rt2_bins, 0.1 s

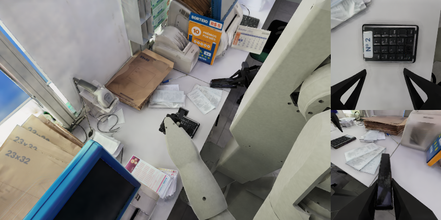R 211 -352 42, 78 43 -46, 48 -88 -1, 30. L 330 83 39, 1 -31 -95, -100 -2 0, 89. Camera 189 415 843, 27 -44 -86, -86 -51 -1

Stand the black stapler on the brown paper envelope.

0 128 128 128 128 128 128 255 129 128 130 126 128 128 1
